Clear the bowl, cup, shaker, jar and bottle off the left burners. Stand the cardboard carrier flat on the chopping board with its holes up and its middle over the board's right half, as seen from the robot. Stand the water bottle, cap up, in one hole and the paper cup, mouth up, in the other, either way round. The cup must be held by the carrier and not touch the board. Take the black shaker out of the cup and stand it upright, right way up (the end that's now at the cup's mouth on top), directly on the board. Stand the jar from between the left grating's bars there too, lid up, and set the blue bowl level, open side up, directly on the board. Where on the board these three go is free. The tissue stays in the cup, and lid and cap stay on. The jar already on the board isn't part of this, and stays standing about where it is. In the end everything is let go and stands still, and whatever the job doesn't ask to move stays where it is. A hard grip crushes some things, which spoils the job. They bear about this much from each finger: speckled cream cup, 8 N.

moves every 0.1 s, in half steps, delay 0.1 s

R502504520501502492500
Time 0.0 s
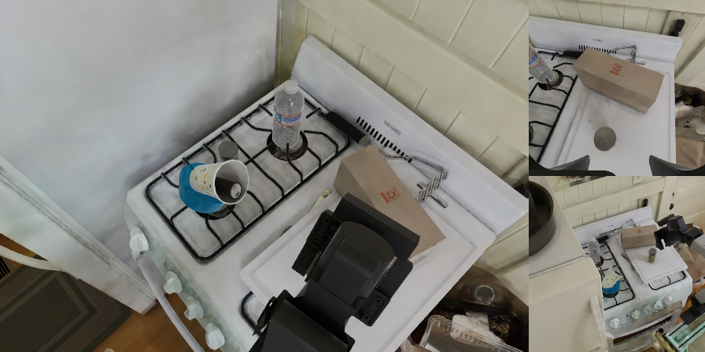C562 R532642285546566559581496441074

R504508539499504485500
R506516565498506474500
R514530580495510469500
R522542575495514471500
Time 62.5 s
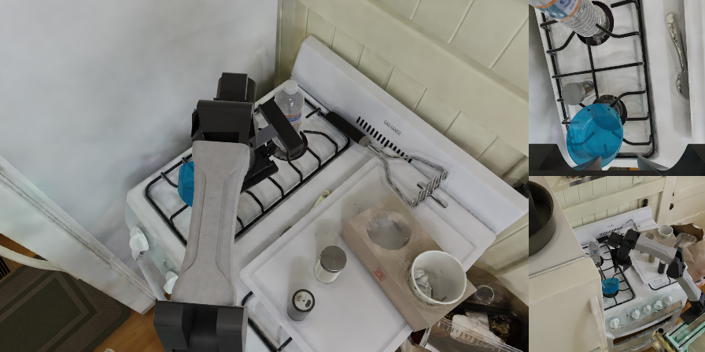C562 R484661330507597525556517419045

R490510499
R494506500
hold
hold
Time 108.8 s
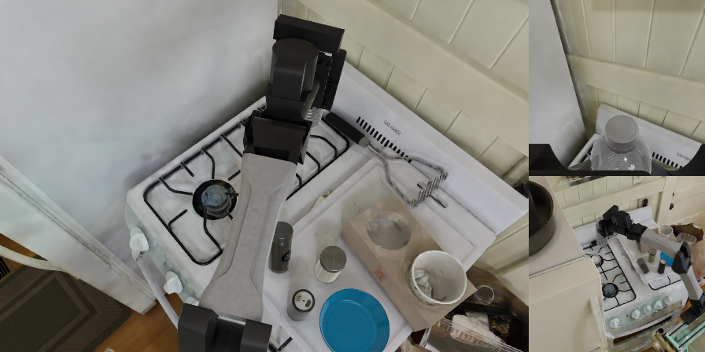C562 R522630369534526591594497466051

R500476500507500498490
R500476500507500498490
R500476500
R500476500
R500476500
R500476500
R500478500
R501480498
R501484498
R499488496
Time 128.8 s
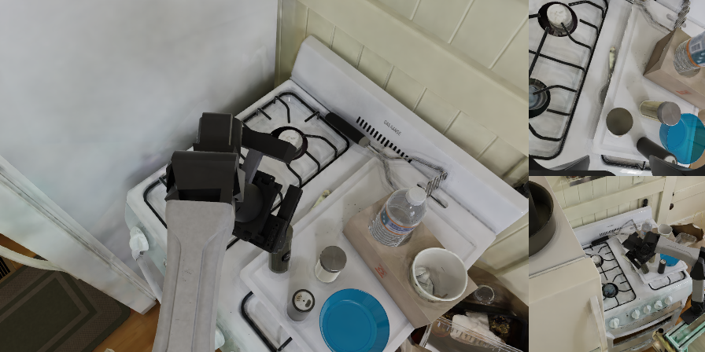C562 R501653301545587521581470450074

R503492499
R502492501
R501492503
R501492503
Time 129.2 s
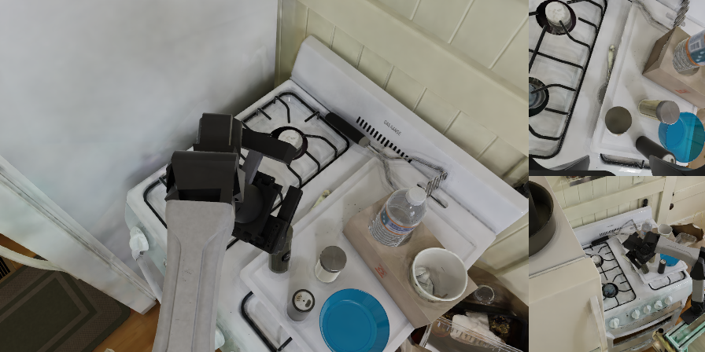C562 R501652301545587520581469450074

R501492503
R501494503
hold
hold
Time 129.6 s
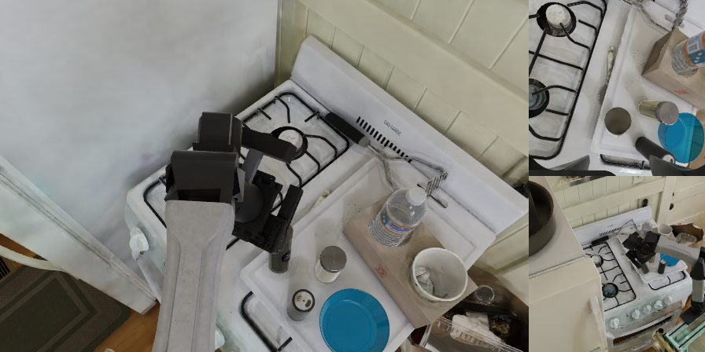C562 R501652301546586521581469450074

hold
R509512505
R515526511501500503500
R522540516
R524550516501500504500
R524552518
R518548521503498505500
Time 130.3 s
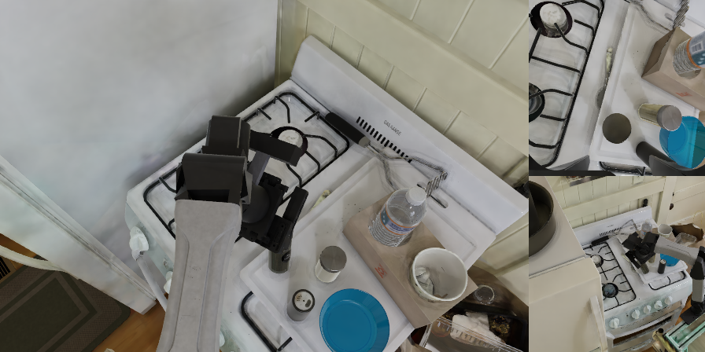C562 R504657303546586520580469449074

R514546521503496505500
R513546519503496505500
R511544516501496504500
R510542514501496504500
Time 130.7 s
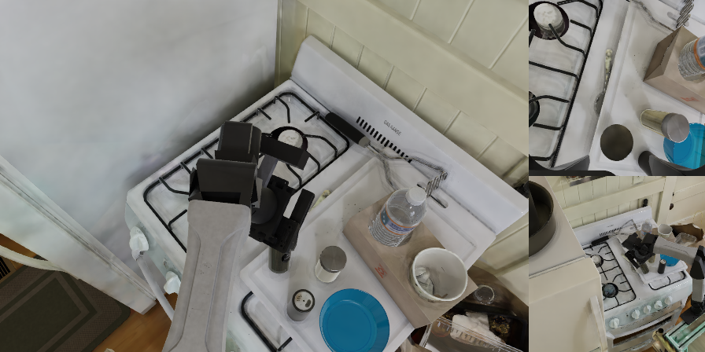C562 R507661304546586521580470448074

R510538514501496504500
R507532511498496506500
R506532508498496506500
R506534508498496506500
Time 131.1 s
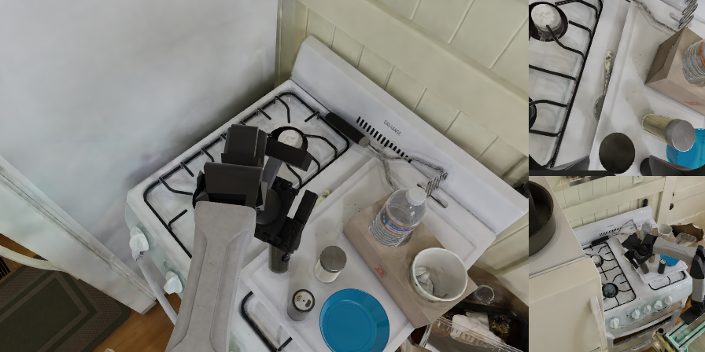C562 R508663305546586523580470448074

R506540508496496505500
R506540506496496505500
R504536506496496505500
R501534503496498505500
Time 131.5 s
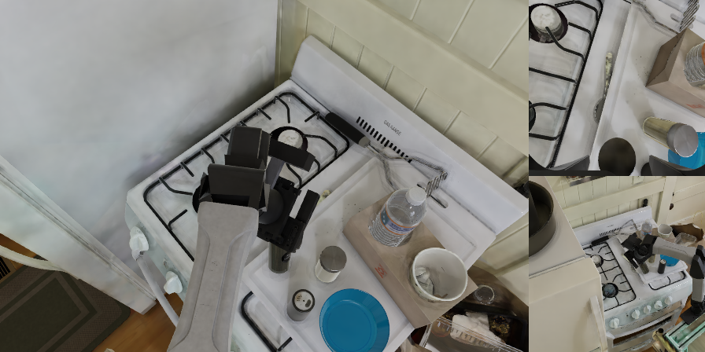C562 R509664306546586523580471448074

R499530502496498505500
R499530502494498506500
R500528500494498506500
R500528500494498506500
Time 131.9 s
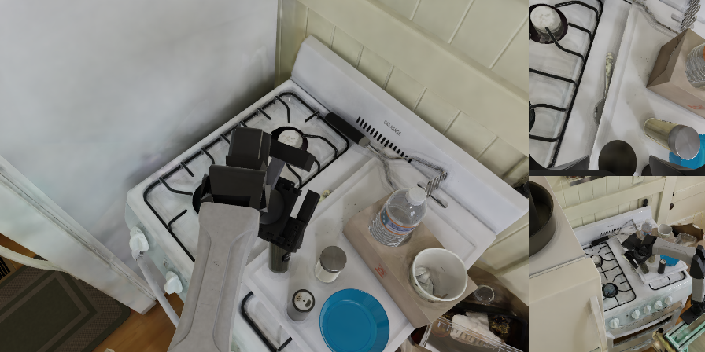C562 R509665306546586523581471448074

R500526500494498504500
R498520499
R497512501
hold
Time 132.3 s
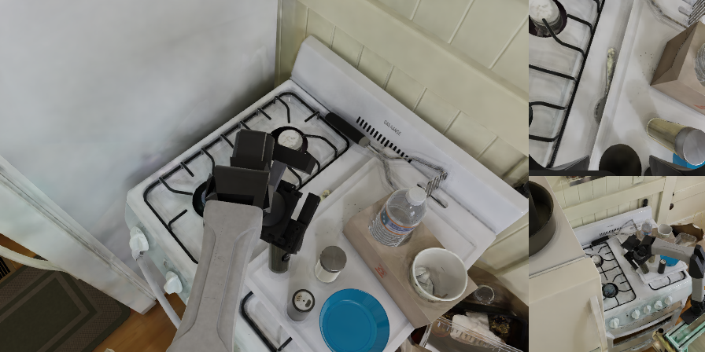C562 R509668306544587521581472449074

hold
hold
hold
hold
R500498500500500500460
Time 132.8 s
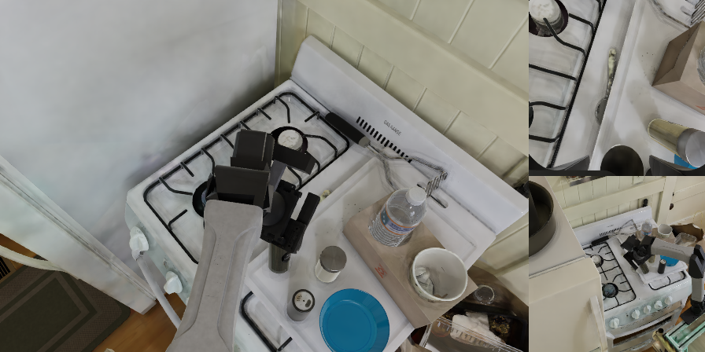C562 R509668307544587522582472450074

R501498498500500500460
R500498500500500500460
R501498498500500500460
R501498498500500500461
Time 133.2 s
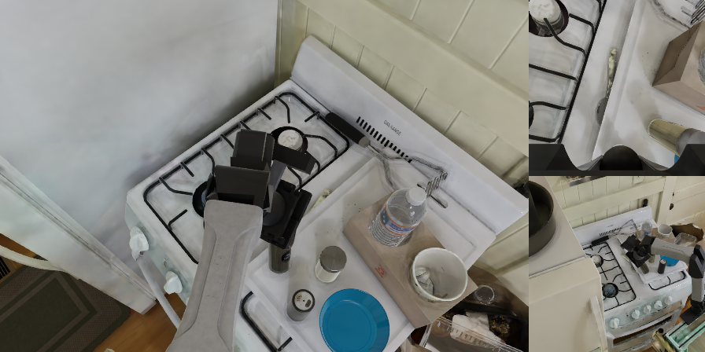C562 R509668307543587522582472450040

R501498498500500500461
R501498498500500500461
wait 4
R503492497504506499490
R504486495509512499490
R507474492518522497490
R508462490525532495490
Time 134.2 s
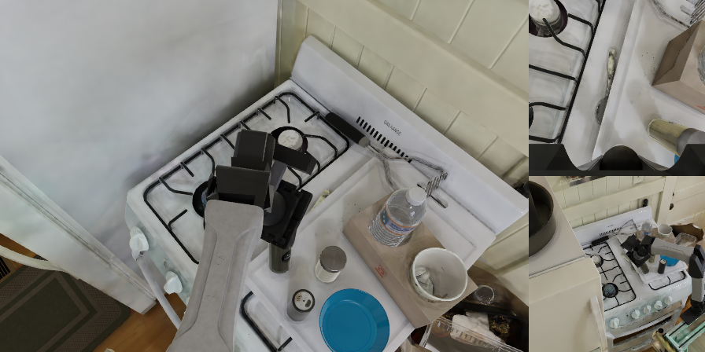C562 R509668306544587522581473447040

R511462487532540493490
R514464488537546491490
R517470487539548490490
R520476492541550490490
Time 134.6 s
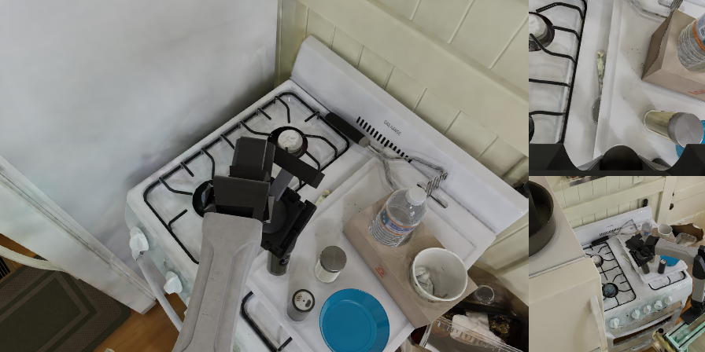C562 R510667303548585523570478432040

R520478496543550491490
R521476501544550489490
R520474504539544490490
R519472506535536490490
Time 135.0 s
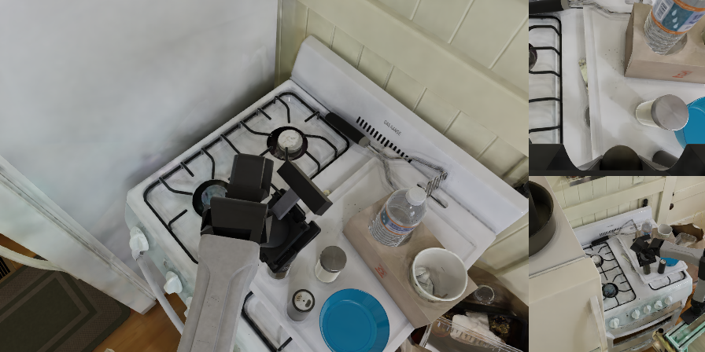C562 R511667300555580522553487416040

R516474509528526490490
R512474508521518492490
R510474508517512493490
R510474508515508492490
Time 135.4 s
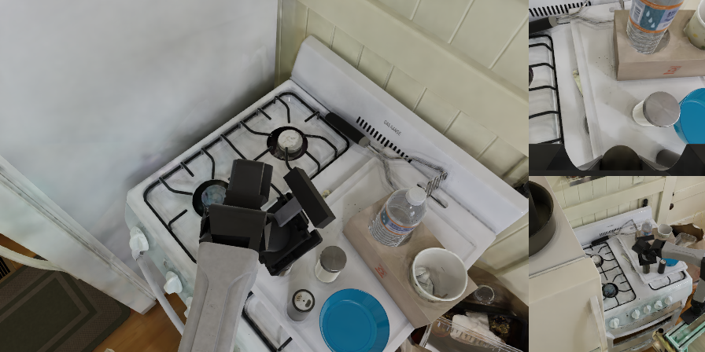C562 R512667301558578523546491412040

R508474507513506494490
R509474505513506494490
R507478504510504495490
R505484504508504496490
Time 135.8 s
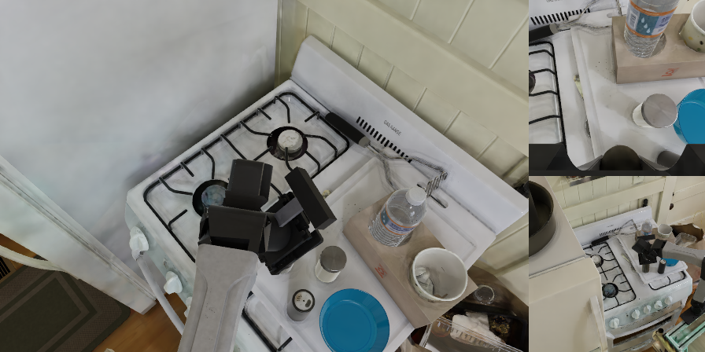C562 R513664301560576525544494410040

R501494503
hold
hold
hold
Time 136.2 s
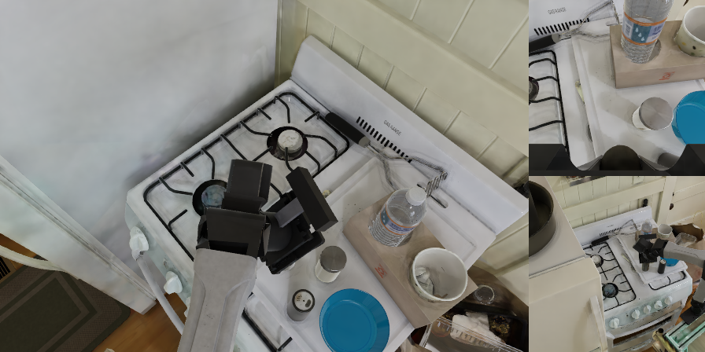C562 R514663301561575525542496410040

hold
R499508502
R499514502
R499520502
R500522500
R500522500
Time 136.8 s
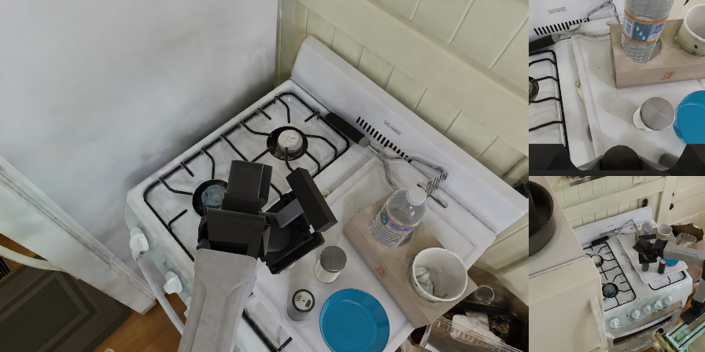C562 R514665301561575525542496410040

R499522502
R499522502
R499520502
R499520502
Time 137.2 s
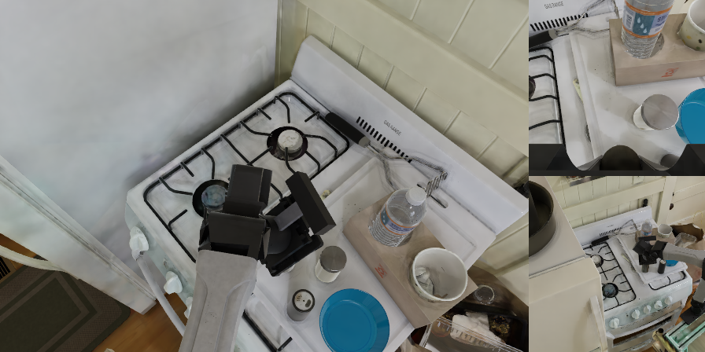C562 R514668301561575525542495410040

R499520502
R500500500500500500490
R500500500500500500490
hold
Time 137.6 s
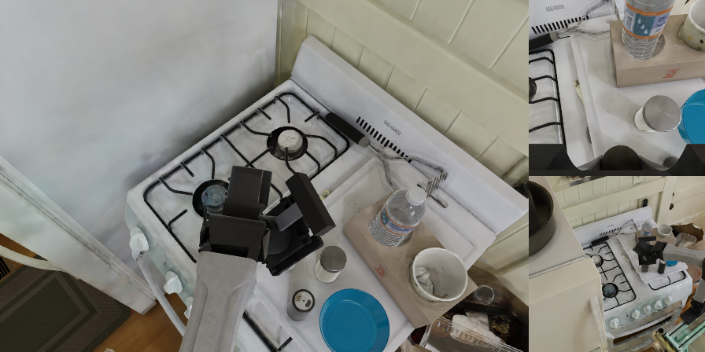C562 R514668302562574526542497409040

hold
R498500499500500500529
R498500499500500500529
R500500500500500500528
R501502498499500502508
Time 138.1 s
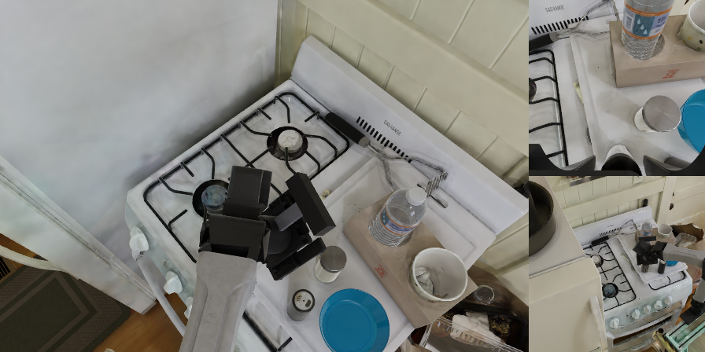C562 R514667302563574526542497409070

hold
hold
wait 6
R490488497
R484476493
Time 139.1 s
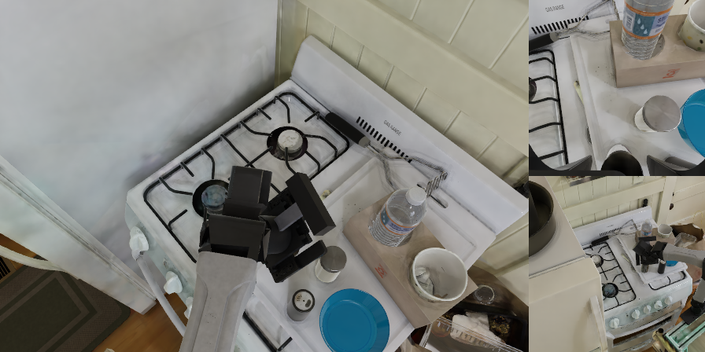C562 R514668302562574526542497409068

R475460487
R471448486
R465438486
R464436482
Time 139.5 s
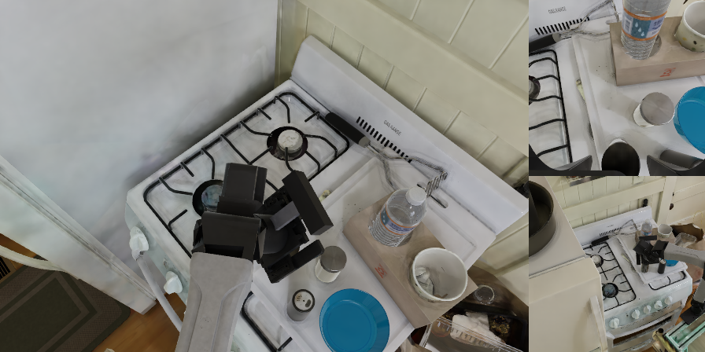C562 R511662301561574527542498409068

R464428476497502495500
R462420469497502491500
R461412464498504487500
R464408461498504487500
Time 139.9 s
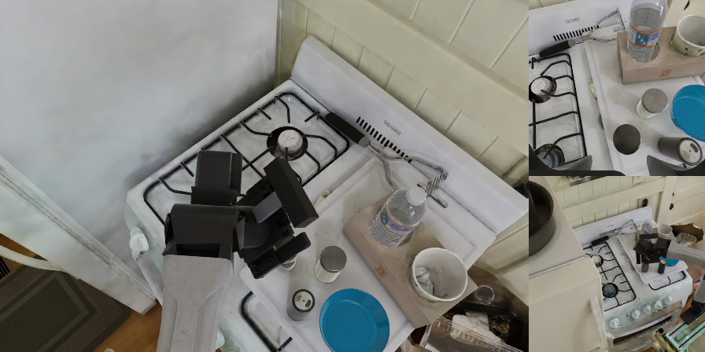C562 R503650300561573530544500410068

R473420460496506486500
R483434463494506487500
R493468468489506488500
R501492477488506492500
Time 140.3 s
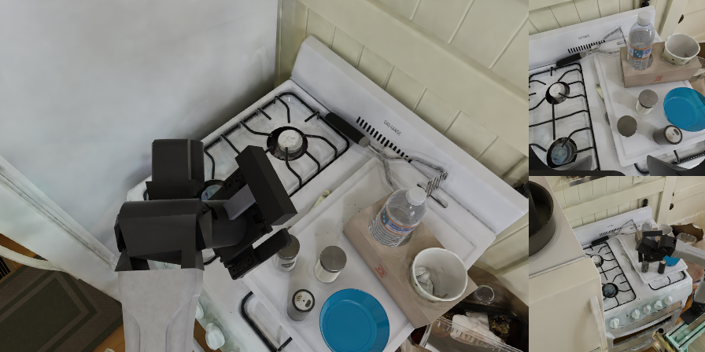C562 R499636297564569533543503410068

R504510487486504491500
R504512493487504494500
R503510499492502493500
R502508501494502494500
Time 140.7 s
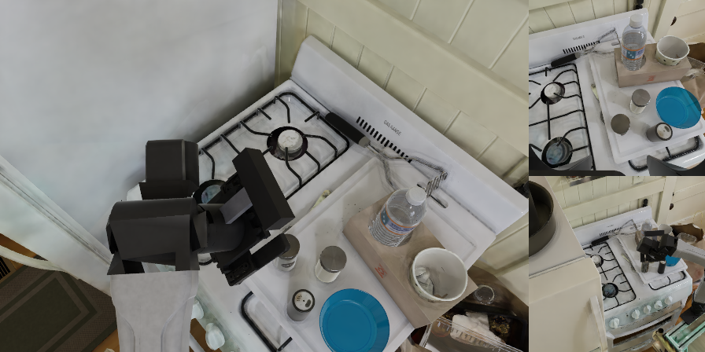C562 R499637295566570529542499409068

R501504503496500494500
hold
hold
hold
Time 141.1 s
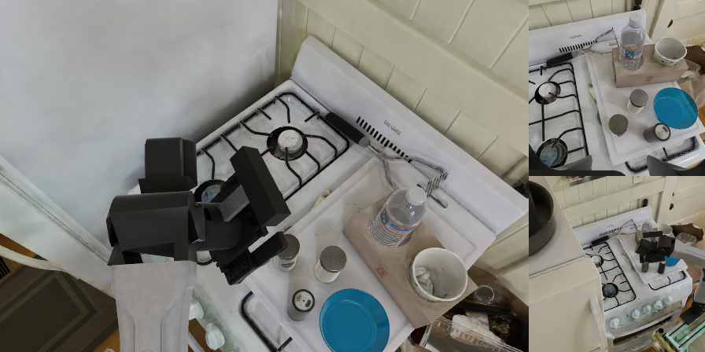C562 R499638295567569527542496409068

hold
hold
hold
hold
